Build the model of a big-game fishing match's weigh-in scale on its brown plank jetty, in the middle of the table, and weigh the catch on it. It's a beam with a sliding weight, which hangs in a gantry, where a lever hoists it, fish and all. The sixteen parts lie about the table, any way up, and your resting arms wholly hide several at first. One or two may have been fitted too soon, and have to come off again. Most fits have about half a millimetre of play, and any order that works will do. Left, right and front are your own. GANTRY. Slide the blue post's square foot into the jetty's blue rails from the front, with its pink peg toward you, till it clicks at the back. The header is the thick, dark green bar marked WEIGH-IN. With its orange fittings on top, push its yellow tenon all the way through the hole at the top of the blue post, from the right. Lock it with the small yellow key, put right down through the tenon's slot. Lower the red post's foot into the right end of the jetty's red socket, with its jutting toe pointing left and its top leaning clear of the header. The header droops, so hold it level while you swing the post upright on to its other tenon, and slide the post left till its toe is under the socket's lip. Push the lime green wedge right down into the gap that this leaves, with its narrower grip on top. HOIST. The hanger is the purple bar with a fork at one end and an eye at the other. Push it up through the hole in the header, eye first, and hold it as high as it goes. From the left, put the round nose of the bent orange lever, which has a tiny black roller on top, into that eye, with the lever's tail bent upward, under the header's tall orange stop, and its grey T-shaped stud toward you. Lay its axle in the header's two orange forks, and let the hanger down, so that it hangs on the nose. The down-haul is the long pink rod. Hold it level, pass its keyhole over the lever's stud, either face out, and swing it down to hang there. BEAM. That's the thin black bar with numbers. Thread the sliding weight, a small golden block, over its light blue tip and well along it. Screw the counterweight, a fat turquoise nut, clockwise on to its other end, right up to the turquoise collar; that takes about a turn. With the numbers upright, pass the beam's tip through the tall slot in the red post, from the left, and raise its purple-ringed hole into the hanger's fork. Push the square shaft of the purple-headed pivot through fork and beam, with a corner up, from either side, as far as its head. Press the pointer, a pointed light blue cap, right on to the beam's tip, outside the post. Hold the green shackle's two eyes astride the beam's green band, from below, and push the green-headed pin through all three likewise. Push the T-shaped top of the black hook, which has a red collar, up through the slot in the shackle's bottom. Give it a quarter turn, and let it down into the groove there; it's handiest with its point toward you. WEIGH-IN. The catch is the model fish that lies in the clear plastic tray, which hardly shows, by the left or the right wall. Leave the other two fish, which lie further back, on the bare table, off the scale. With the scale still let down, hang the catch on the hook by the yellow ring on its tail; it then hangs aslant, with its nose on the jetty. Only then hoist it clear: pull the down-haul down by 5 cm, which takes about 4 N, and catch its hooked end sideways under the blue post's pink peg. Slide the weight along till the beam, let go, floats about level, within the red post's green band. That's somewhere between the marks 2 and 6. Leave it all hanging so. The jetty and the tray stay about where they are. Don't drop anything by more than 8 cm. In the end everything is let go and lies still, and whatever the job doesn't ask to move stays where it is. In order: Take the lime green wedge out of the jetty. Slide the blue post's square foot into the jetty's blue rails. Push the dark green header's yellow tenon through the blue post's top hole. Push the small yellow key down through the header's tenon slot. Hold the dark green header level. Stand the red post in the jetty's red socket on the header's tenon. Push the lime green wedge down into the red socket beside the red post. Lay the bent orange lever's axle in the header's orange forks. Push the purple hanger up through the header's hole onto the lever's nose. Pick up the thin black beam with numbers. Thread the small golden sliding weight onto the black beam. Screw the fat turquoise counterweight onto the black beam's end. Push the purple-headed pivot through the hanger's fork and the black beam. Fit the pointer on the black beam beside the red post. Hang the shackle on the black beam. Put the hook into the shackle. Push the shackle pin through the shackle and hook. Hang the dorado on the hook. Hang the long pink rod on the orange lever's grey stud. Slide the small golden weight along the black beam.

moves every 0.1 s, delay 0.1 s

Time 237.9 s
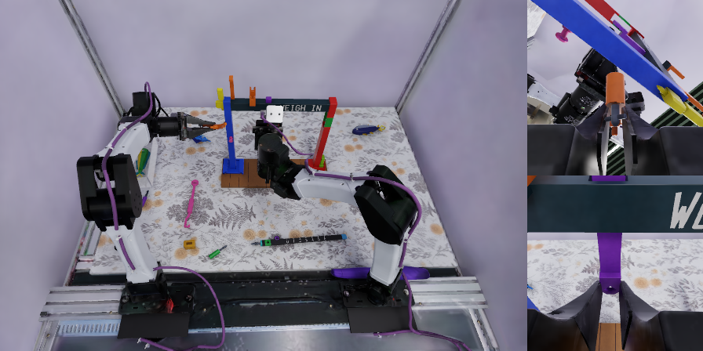C555 R506661412498499600600503502018 L467658404593522529499422563012

R500491500
R500492500
R500492499
R500491499
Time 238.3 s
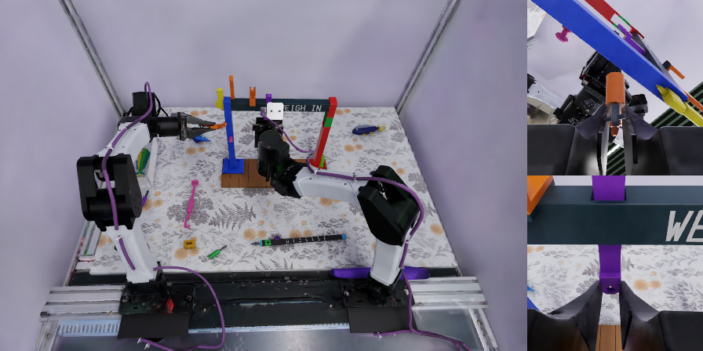C555 R506659412498499600600503502018 L467658404593522529499422563012

R500492500
R500491500
R500491500
R500492499
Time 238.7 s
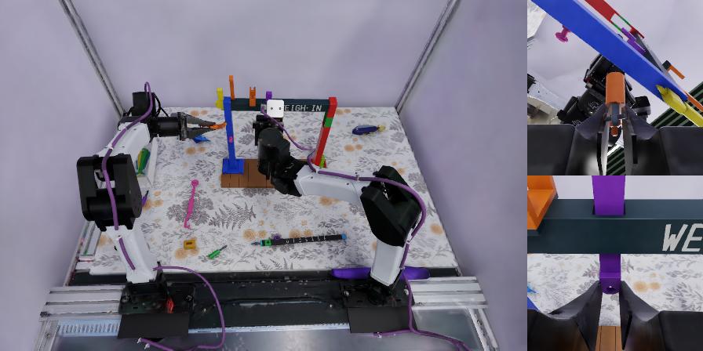C555 R506657412498499600600503502018 L467658404593522529499422563012

R500492499
R500491499
R499492500
R499491500
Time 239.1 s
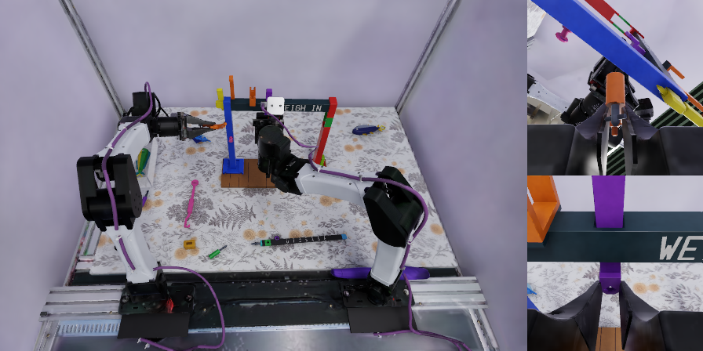C555 R506654412498499600600503502018 L467658404593522529499422563012

R500491499
R500493499
R500494499
R499496499
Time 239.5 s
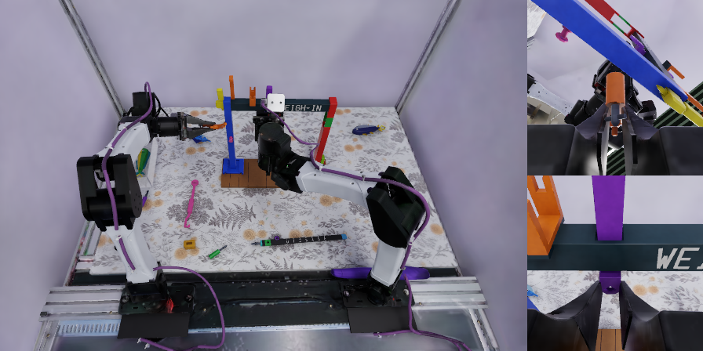C555 R506652412498499600600503502018 L467658404593522529499422563012

R499496500
R500496499
R500497499
hold
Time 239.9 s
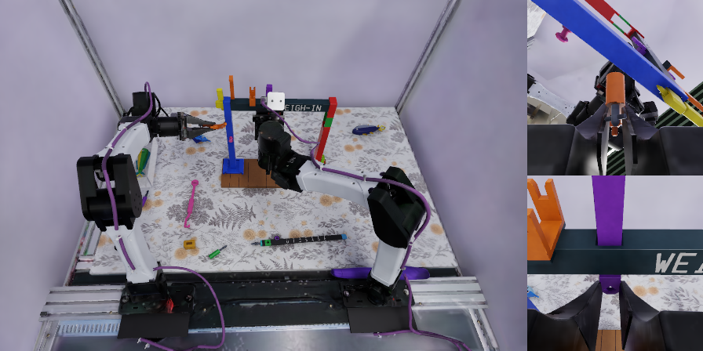C555 R506651412498499600600503502018 L467658404593522529499422563012

hold
hold
hold
hold
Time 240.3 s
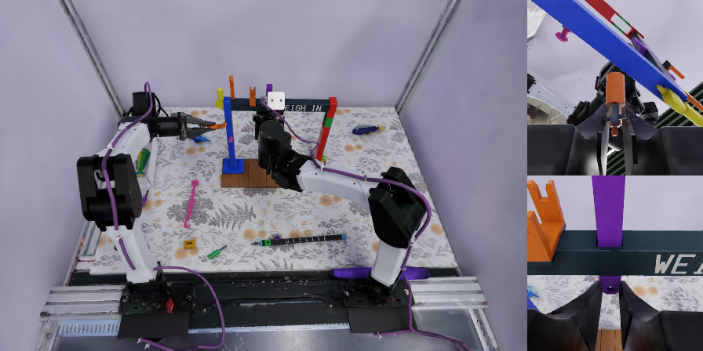C555 R506651412498500600600502502018 L467658404593522529499422563012

hold
hold
hold
L494485500501498502490
L489469500502496504490
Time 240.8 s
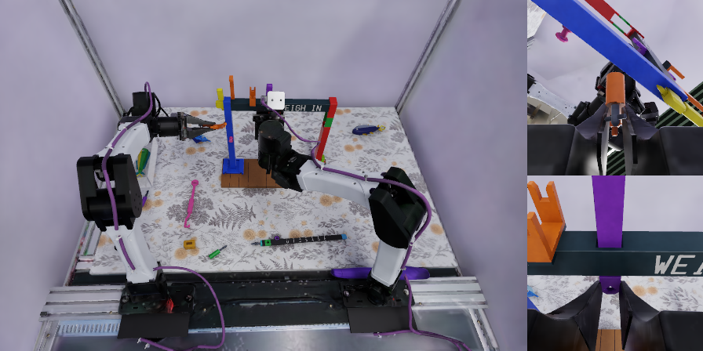C555 R506651412498500600600502502018 L467658404593522529499423564012

L482447494504493507490
L476429490507491510490
L477425480508488514490
L482431473507487517490
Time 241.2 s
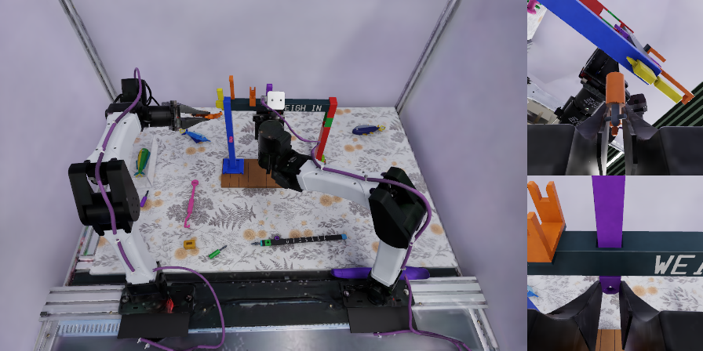C555 R506651412498500600600502502018 L462639402589526537500418558012

L495451478506486520490
L503467488505486522490
L511483503506486523490
L517492512506486524490
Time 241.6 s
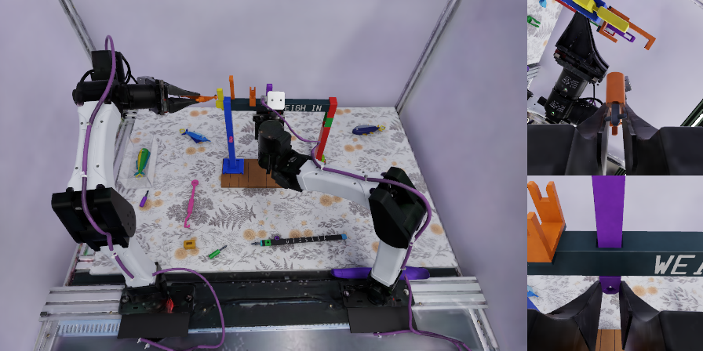C555 R506651412498500600600502502018 L463622396578538550510414550012

L519499520508486525490
L518500526510484525490
L517497533512482523490
L517497538513480521490
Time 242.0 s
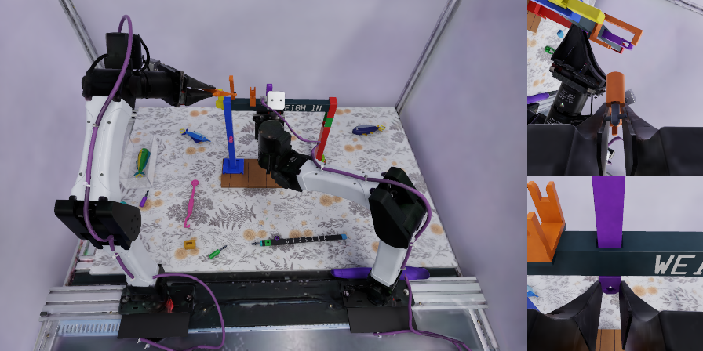C555 R506651412498500600600502502018 L473617397565547560526413541012

L517489539516478518490
L517479538518476514490
L515469533521474509490
L513460530524473504490
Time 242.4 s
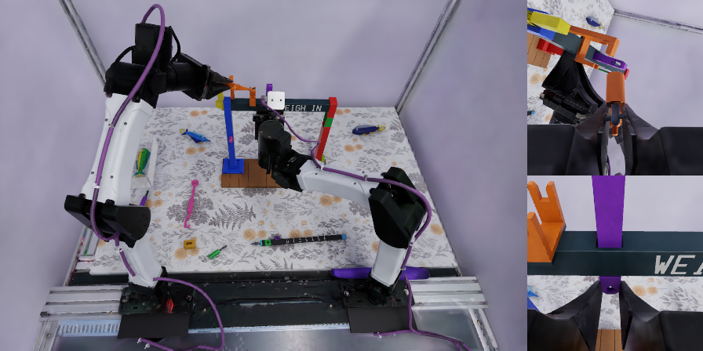C555 R506651412498500600600502502018 L483614401548548574536413533012

L509470525526473499490
L505475519528474495490
L496492511528477492490
L492492507531480488490
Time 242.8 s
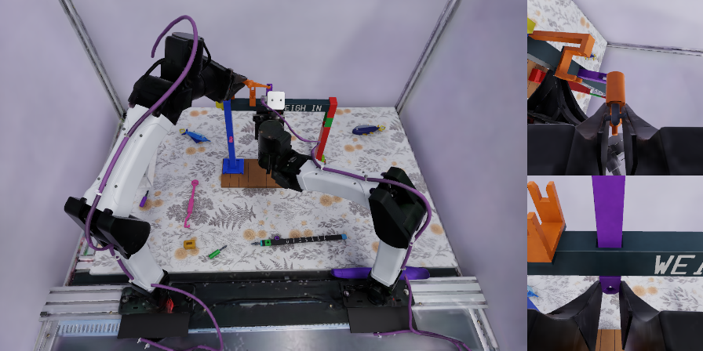C555 R506651412498500600600502502018 L490618401534539586536411526012

L489489509529483487490
L488487507526486487490
L489483506523489487490
L489488501519492488490
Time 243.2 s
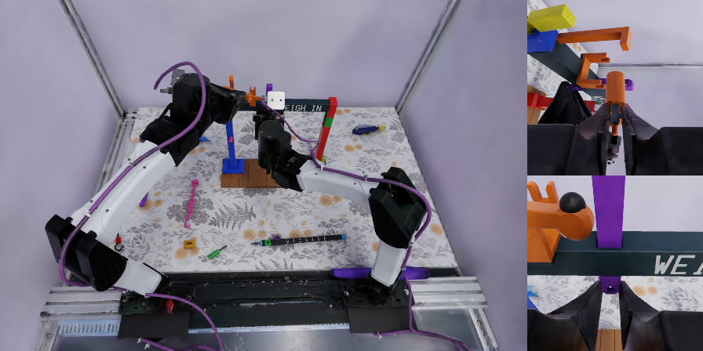C555 R506651412498500600600502502018 L487626400526523594531406514012

L489489499516493489490
L492487499514494490490
L494486505512495492490
L495486511510495493490
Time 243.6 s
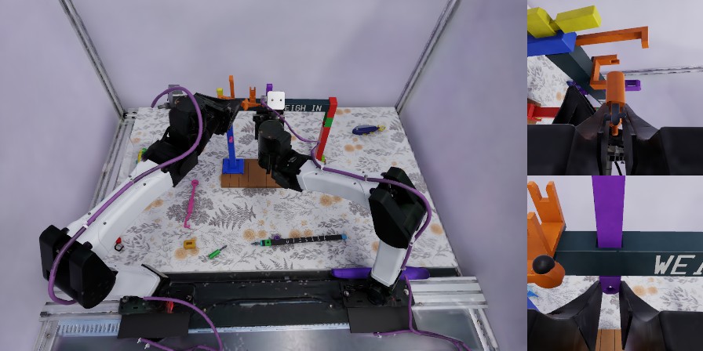C555 R506651412498500600600502502018 L485630397525514596527404507012

L496487514508496494490
L497490515507496495490
L497496516505496496490
L496501518504496496490
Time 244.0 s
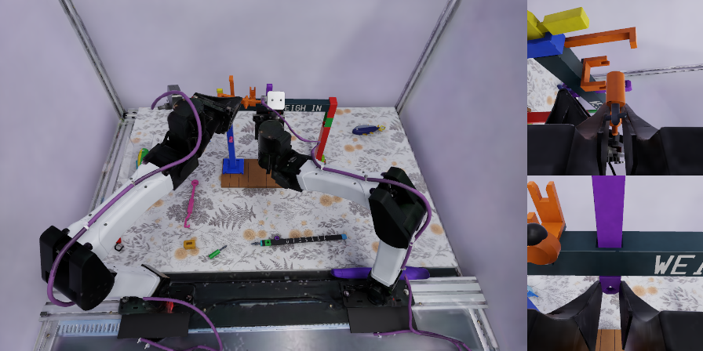C555 R506651412498500600600502502018 L486627398525508596524403502012

L496504519503496497490
L496503517502496497490
L497500514503497497490
L497498512503497497490
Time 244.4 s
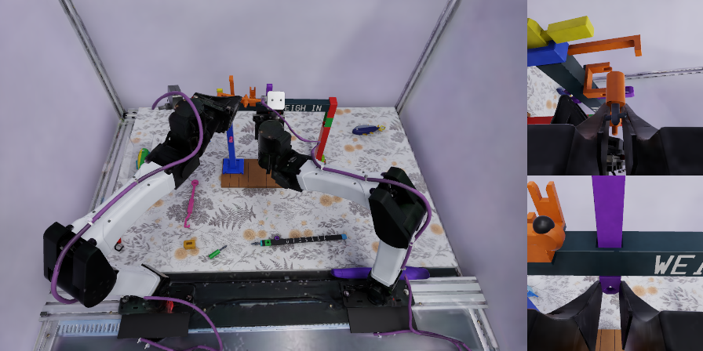C555 R506651412498500600600502502018 L485629400524508597524403502012

L497497512503497497490
L497499511502497497490
L497500510502497498490
L498499506
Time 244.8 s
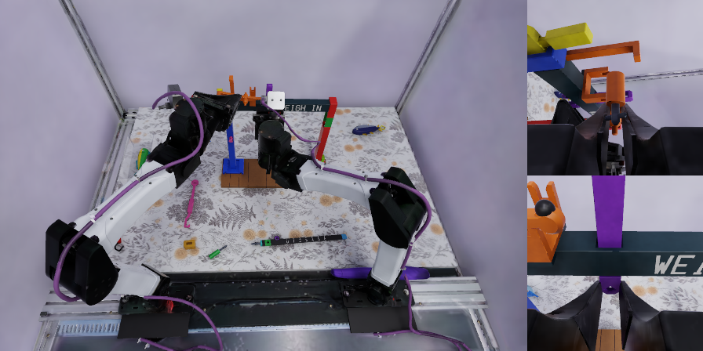C555 R506651412498500600600502502018 L485629402523507597522403501012

L498497503
L498497501
L498499501
hold
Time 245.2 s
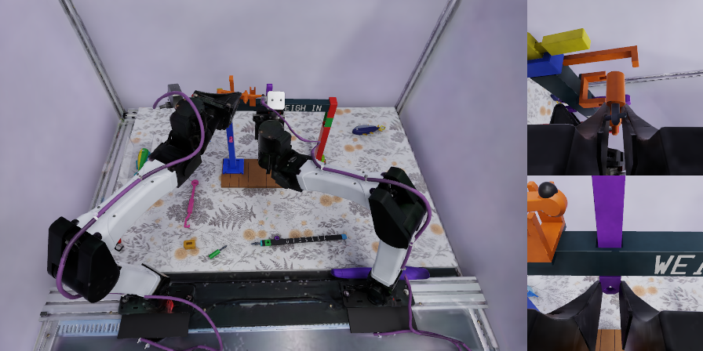C555 R506651412498500600600502502018 L485628403523505597521402500012

hold
hold
hold
hold
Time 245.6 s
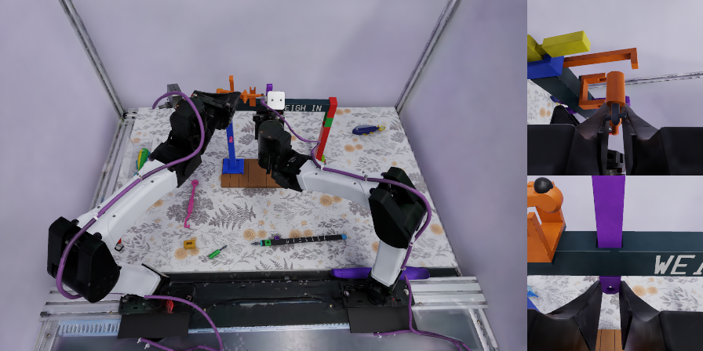C555 R506651412498500600600502502018 L485628403522505598521402500012

L500501502
L500501504
L500501505
L501499506
L502496505
L502493505
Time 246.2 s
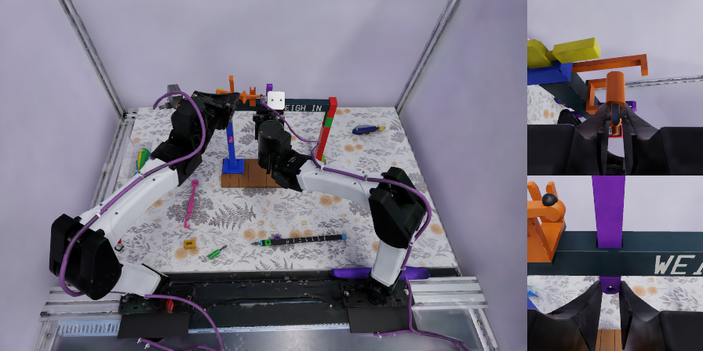C555 R506651412498500600600502502018 L484631405520507598522402502012

L503490505502502499490
L502487505503502499490
L502485506503502498490
L502485507503502498490
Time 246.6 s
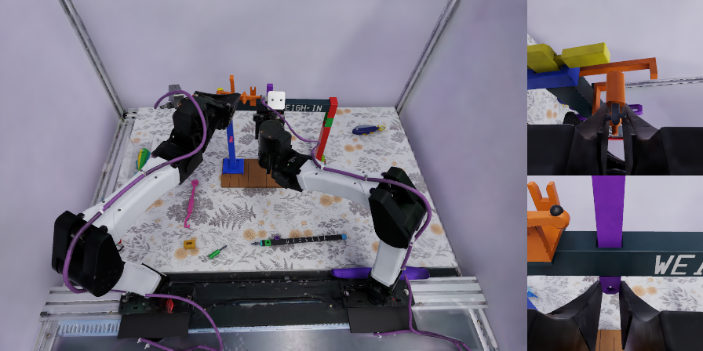C555 R506651412499500600600502501018 L484632406521508597522403503012

L501485508503501498490
L500500500500500500490
L500500500
hold
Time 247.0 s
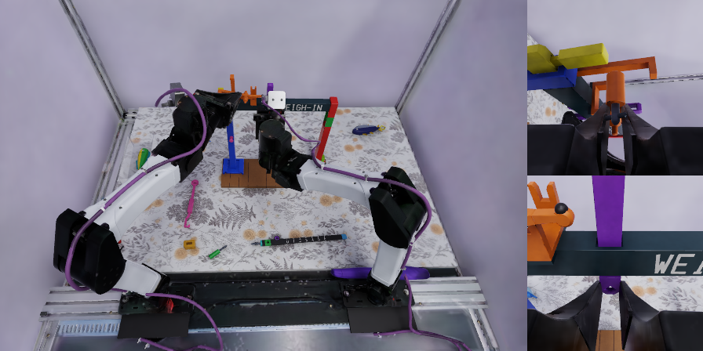C555 R506651412499500600600502501018 L485631406523508597522403503012

hold
L500500497500500500490
L501500494
L502497493
L502495493
L502489493501499499490
L501486493501498499490
L500484495
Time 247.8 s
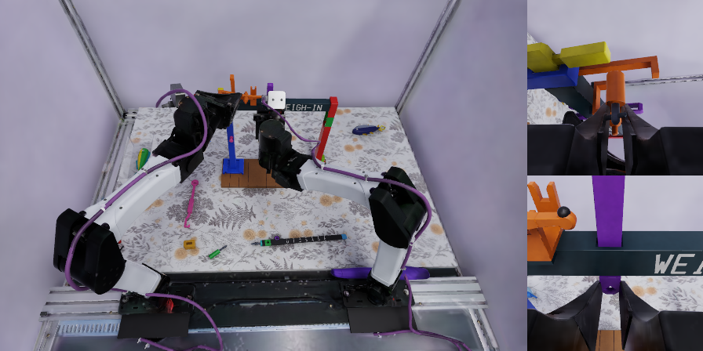C555 R506651412499500600600502501018 L485632406522508597522403503012

L498482498
L499481498
L499482497
L499485497
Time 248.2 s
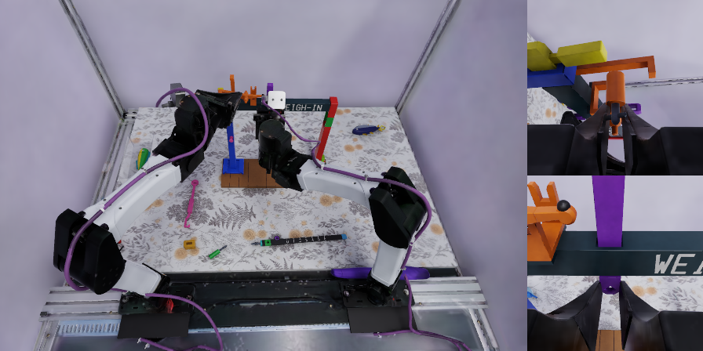C555 R506651412499500600600502501018 L485631406521508597522403504012

L499487497
L499487497
L499487497
L500488497
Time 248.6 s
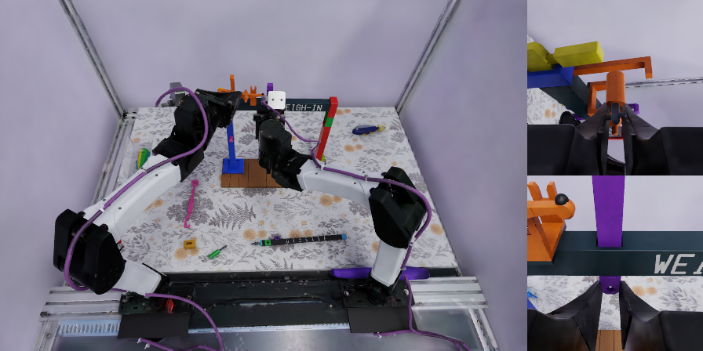C555 R506651412499500600600502501018 L485630406521508597522403504012

L500491497
L500495497
L500497497
L500496498
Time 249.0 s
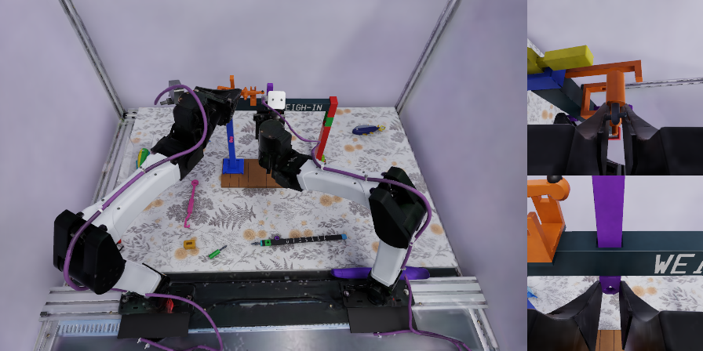C555 R506651412499500600600502501018 L485628406520508598522402503012

L500496498
L501497499
L501498499
hold
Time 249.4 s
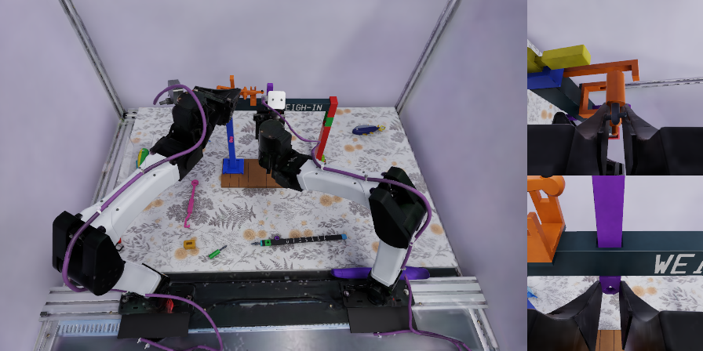C555 R506651412499500600600502501018 L485628406520507598522402503012

hold
L501500501
L502500503
L502500505
L501500507
L502503509
L502506510500500500490
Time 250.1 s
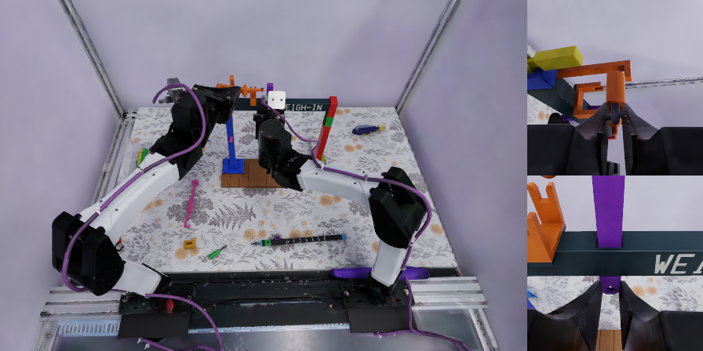C555 R506651412499500600600502501018 L485625406520506598521402501012

L502509512
L503511514
L503510513
L503508510
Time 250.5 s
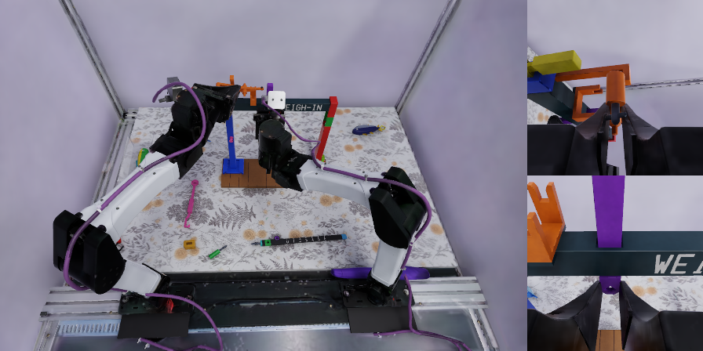C555 R506651412499500600600502501018 L484626407520506598521402502012

L503506508
L503505508
L502505507
L502504504
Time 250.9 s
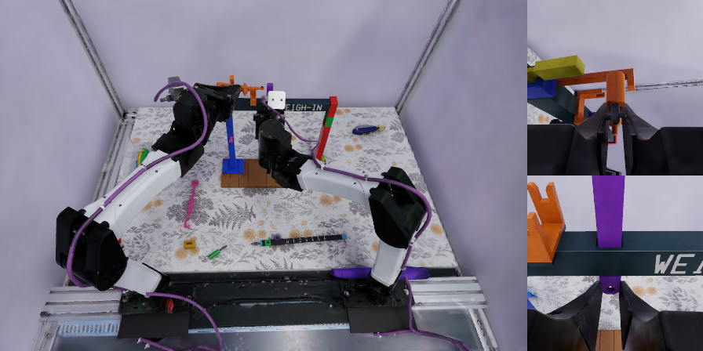C555 R506651412499500600600502501018 L485628409520506598521402502012

L501501501
hold
hold
hold
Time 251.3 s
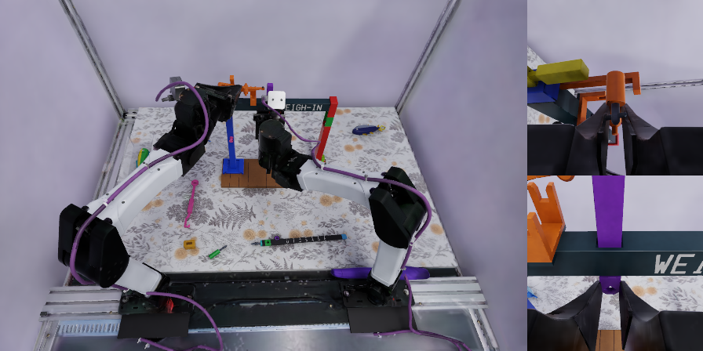C555 R506651412499500600600502501018 L485628409521506598521402502012

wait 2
L500501501
L500502502499500500490
L501503503
L501503504498500500490
L501504504
L501505504
L501507503
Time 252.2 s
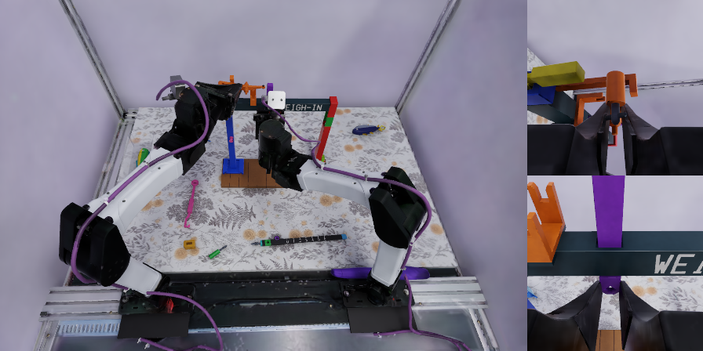C555 R506651412499500600600502501018 L485627410521506598520402501012

L502508503
L502508503
L502507503
L502506502
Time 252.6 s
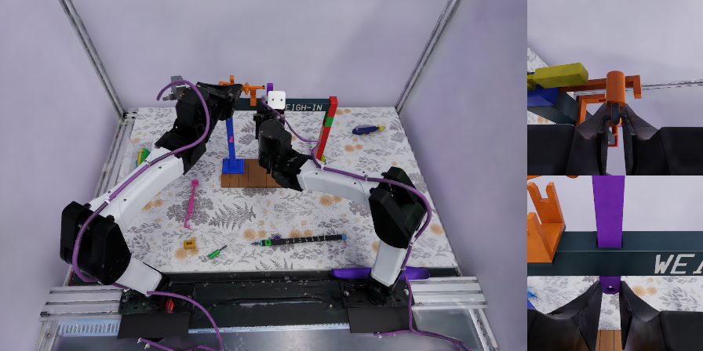C555 R506651412499500600600502501018 L486628411521507598521402502012

L502505501
L502504501
L502504501
L501504501
L501503501
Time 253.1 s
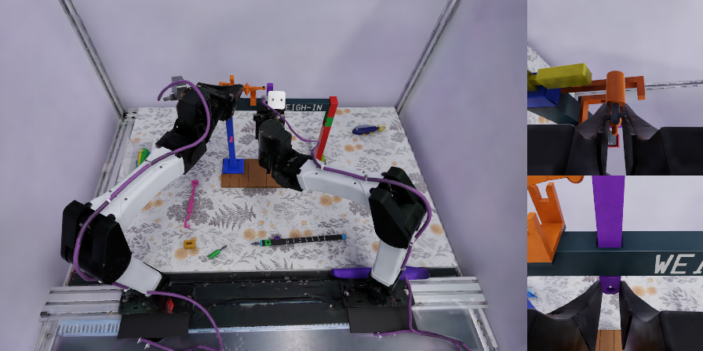C555 R506651412499500600600502501018 L486629411521507598521402503012

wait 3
L499501502
L499502504501501500490
L499502504
L499501503
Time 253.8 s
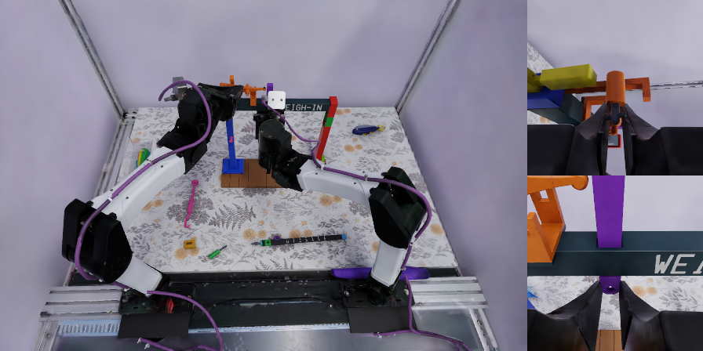C555 R506651412499500600600502501018 L486630412521508597521402503012

L498500502
L497499501
L497500501
L497501501
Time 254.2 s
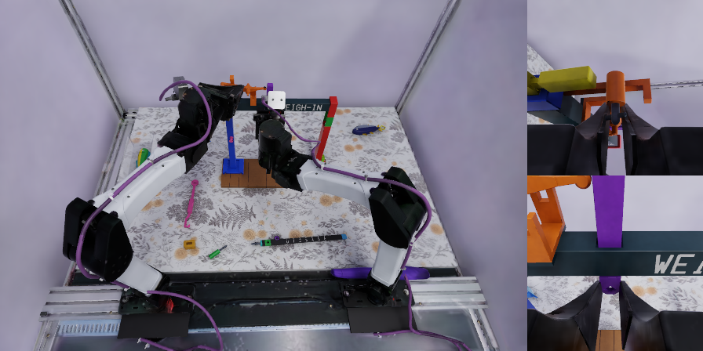C555 R506651412499500600600502501018 L486630412521507597520402503012

L498501500
hold
L500503499
L500504499
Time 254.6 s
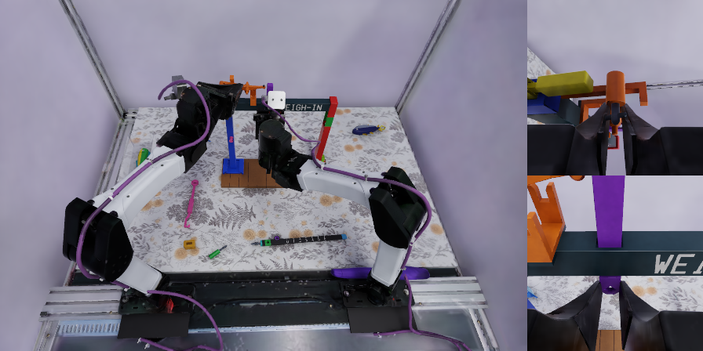C555 R506651412499500600600502501018 L486629412522506597520402501012

L499504499
L499504500
L499503500
hold
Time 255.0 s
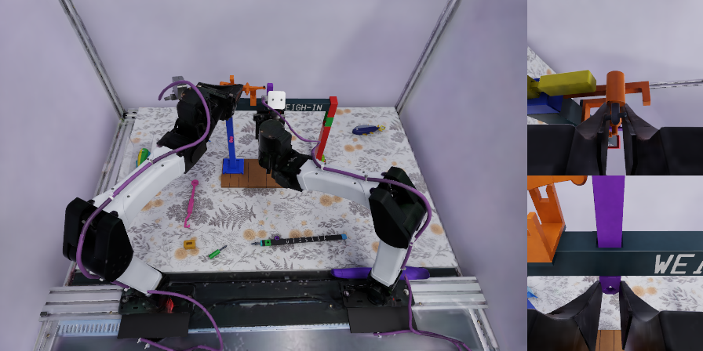C555 R506651412499500600600502501018 L486630412522506597520402502012

hold
L502502499499501501490
L503503498
L503503498
L503503498
L503503498
L503502498
L503502498
L503501498
L502501499
L502501499
L502501499
L502501499
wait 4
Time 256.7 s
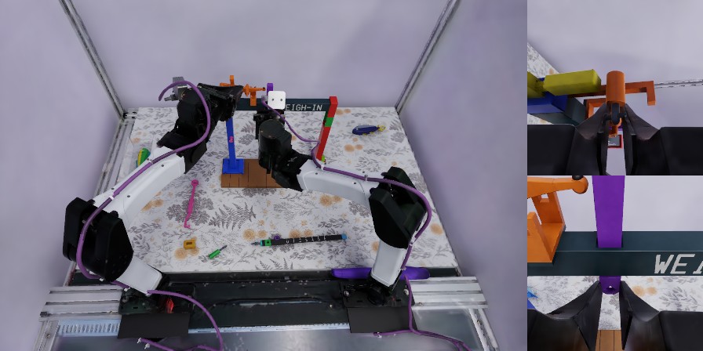C555 R506651412499500600600502501018 L486631412522507597521402503012

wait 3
L501498500
L502498500
L502498500
L502498500
